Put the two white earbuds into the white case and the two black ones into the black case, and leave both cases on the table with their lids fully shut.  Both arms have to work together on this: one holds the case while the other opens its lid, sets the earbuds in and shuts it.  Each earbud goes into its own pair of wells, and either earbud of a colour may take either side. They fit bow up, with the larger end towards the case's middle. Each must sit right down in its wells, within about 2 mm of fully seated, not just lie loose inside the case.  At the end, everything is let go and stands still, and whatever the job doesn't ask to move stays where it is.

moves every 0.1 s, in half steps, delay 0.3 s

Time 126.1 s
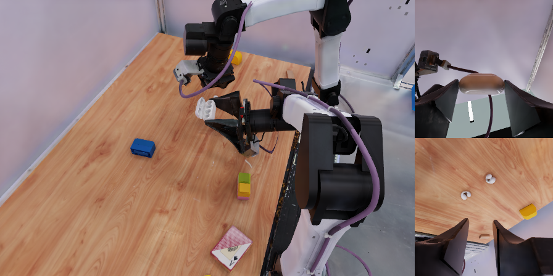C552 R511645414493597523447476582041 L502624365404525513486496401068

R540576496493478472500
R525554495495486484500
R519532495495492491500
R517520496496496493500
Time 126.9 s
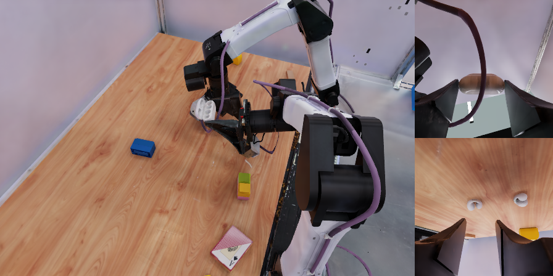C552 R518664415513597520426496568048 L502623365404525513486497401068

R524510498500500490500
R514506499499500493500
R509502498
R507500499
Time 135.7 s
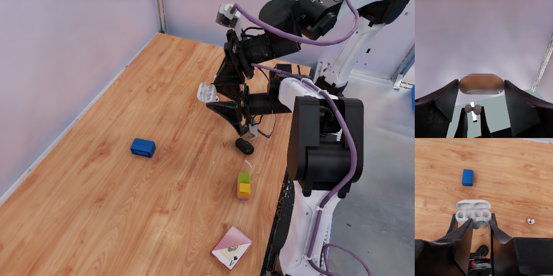C552 R505605381412546513516502599026 L503624380404524513486496401068

R502506499
R502506499
R502506499
R502504499
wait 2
R494508499
R489512499
R477520501
R466528499501500502500
R465528498
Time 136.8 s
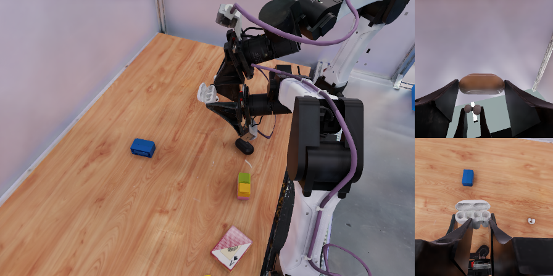C552 R505606382412546514517502599026 L503624380404524513486496401068

R468526495
R478512492
R484506490501496504500
R490502490
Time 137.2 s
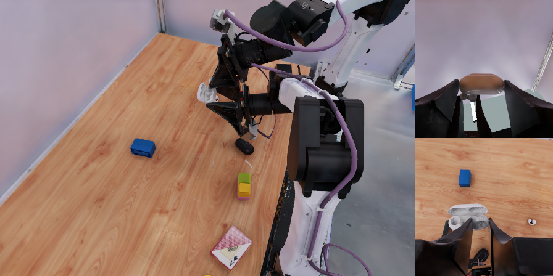C552 R502611383413547516519502598026 L503624380404524513486496401068

R491502492
R492502494
R494502492
R494502492
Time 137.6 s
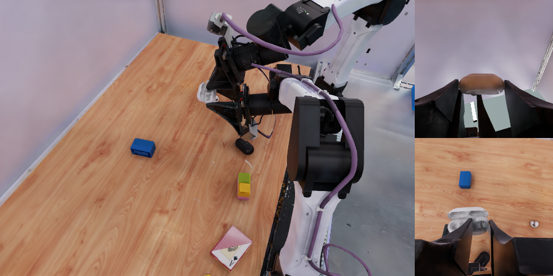C552 R501611383413546515519504598026 L503624380404524513486496401068

R495504494
R495504494
R499502496
R500500497
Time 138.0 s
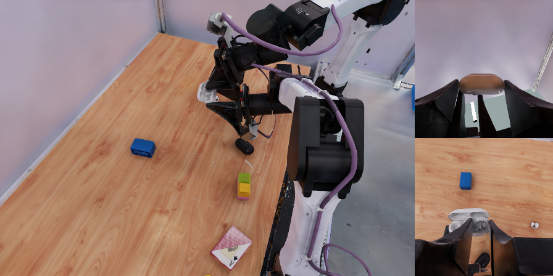C552 R500611383412546515518503598026 L503624380404524513486496401068

hold
hold
R502500499
R503500497
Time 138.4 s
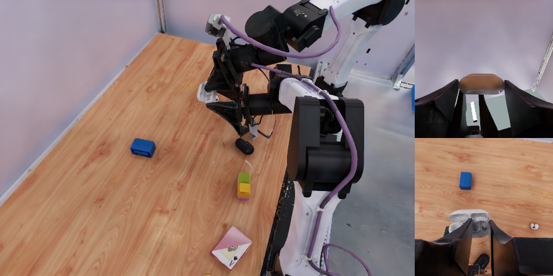C552 R499612383412546515517502598026 L503624380404524513486496401068

R505504496
R506506498
R506506498
R506502498
R504500499
R504498502
R504498502
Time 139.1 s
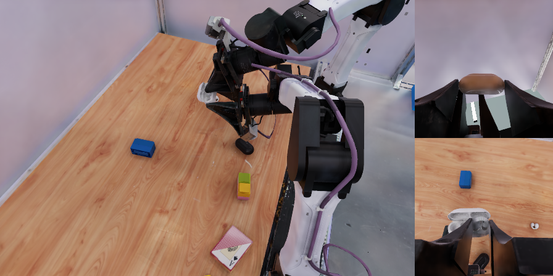C552 R500613382412546514517502599026 L503624380404525513486496401068

R504498502
R504498502
R504498502498502501514
R504498502500502500505
R504496502
R504496502500502500494
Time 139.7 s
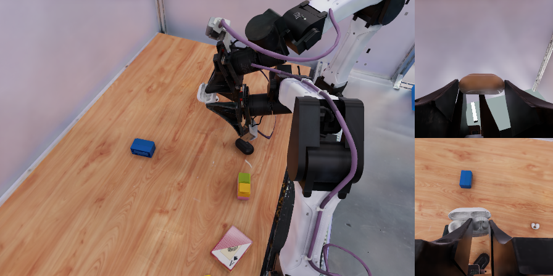C552 R500613382412546514517502599028 L503624380404525513486496401068

R503496503
R503496503
R503496503
R503496503
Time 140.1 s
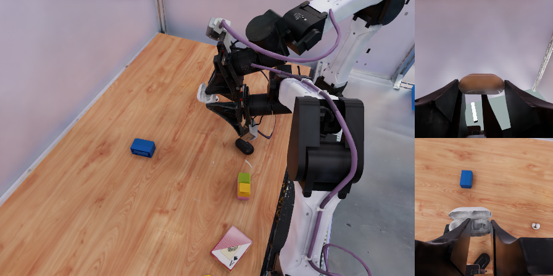C552 R500613382412546514517502599031 L503624380404525513486496401068

R501496504
R501492504
R499486506
R507470505
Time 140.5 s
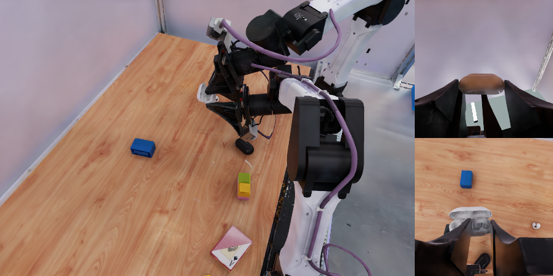C552 R500613382412546514517502598030 L503624380404525513486496401068

R512456506
R520452502
R523452497
R516466495
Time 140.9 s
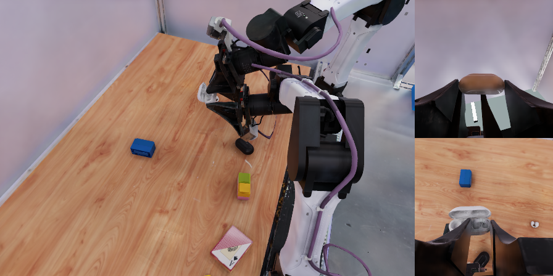C552 R501612383413547516518501598030 L503624380404525513486496401068

R507480496
R497488497
R495490497
R493488495
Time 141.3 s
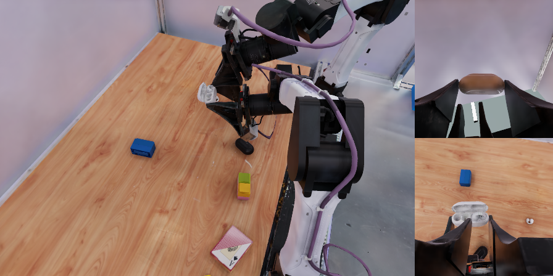C552 R505607383413547516518500598030 L503624380404525513486496401068

R492488494495498504500
R492488494495498504500
R493490495
R493494495
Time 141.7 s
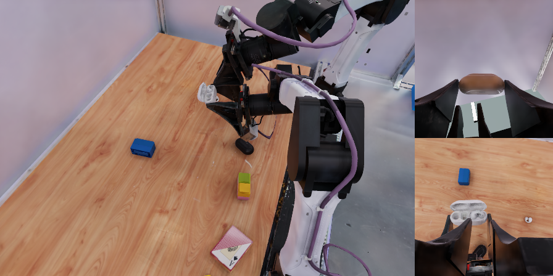C552 R505606383413547516518500598030 L503624380404525513486496401068

R495496494
R495498494
R495498494
R496500495
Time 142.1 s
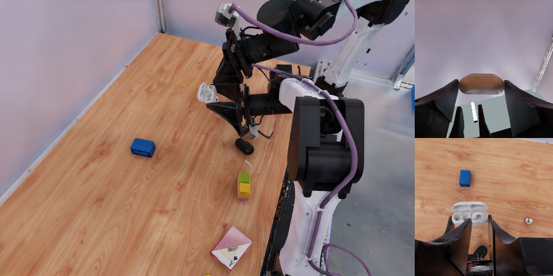C552 R505605383413546515518501598030 L503624380404525513486496401068

R498500494
R499502496
hold
hold
hold
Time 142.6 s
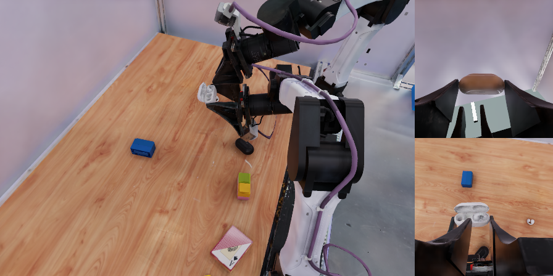C552 R504605382412546514517502599030 L503624380404525513486496401068

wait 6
R503498497499500496500 L496512485495498497490
R505494493497498490500 L489524468491498495490
R501498502499496477500 L486518439488496494490
R502508512505496465500 L483510413485496494490
R496544539511498447504 L486480388491496495490
R494578562517500432500 L490460374495498497490
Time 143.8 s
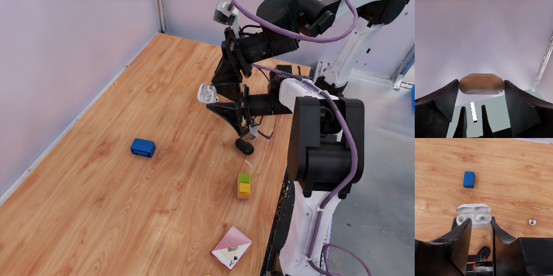C552 R503603380413547512516504599030 L503625378404525512486494401068

R493618583518502421506 L496456382500500497490
R497638595517500414500 L501460396502502499490
R510646600509498410505 L505478427499504498490
R519640603502498411500 L508492450496504501490
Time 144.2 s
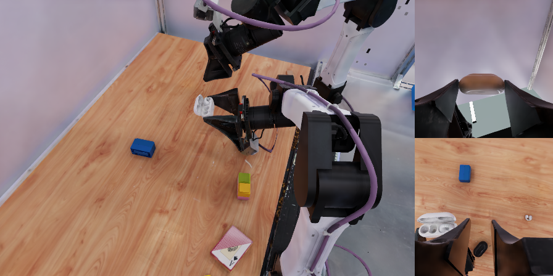C552 R495611389429568517520496598035 L501616358404525511488497401068

R534630602490498412505 L504506473490502500490
R544622598482500414500 L506516488487502500490
R560616598472504415505 L505522493487502500490
R571612597465506415500 L505522496487502500490
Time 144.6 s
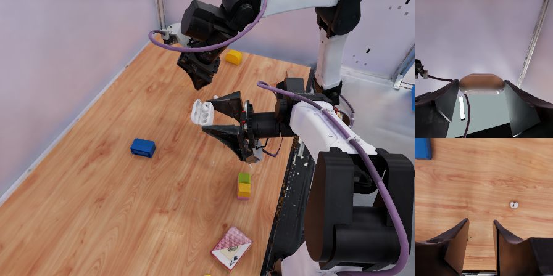C552 R491631404458588521522488597039 L501611351404524513487503401068

R582606585461510421505 L505520496487502500490
R585598573460510429500 L505520496487502500490
R581578545466508443500 L505520496489502499490
R570560526471504454500 L503516497492502499490
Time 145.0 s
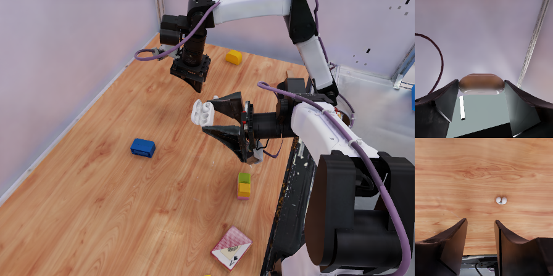C552 R493651423493599511528492596045 L501611351404524513487501401068

R555536504479498471500 L500512500
R542520494484496480500 L500506500
R534504488489494486500 L500504503
R534502488490494485500
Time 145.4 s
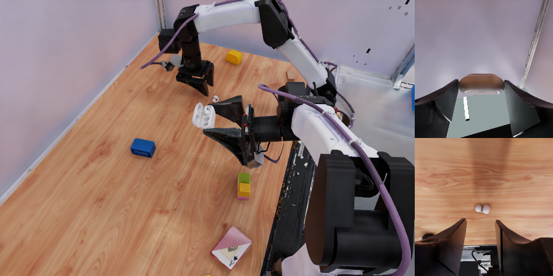C552 R499665432513599498535497594046 L502613350404525512486497401068

R534502488493494485500
R535502489493494485500
R535502489493496485500
R534502491493496485500
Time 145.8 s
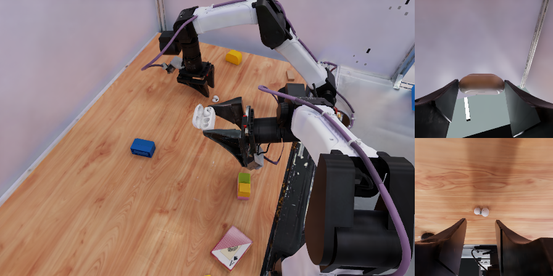C552 R499665432513599496534499594046 L502613350404525512486496401068

R531500490493496485500
R526498491496496488500
R521498494497498490500
R513500497498500494500
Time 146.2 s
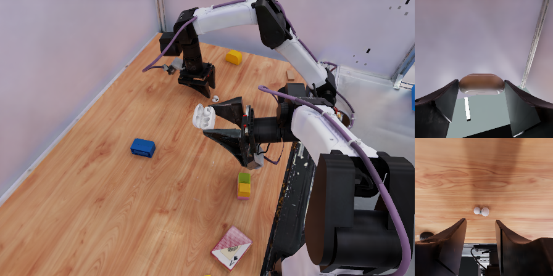C552 R501666431516599495533500595046 L502613350404525513486497401068

R507500499
hold
hold
hold
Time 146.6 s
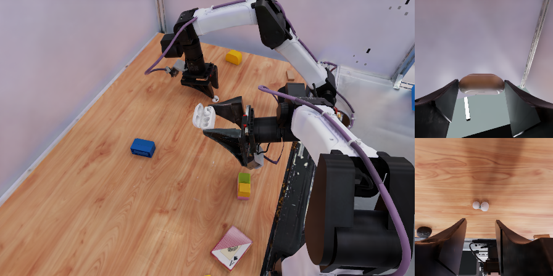C552 R503666431520598494532500595046 L502613350404524513486497401068

R496498501
hold
R496498501
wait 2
R496498501
hold
R496510501
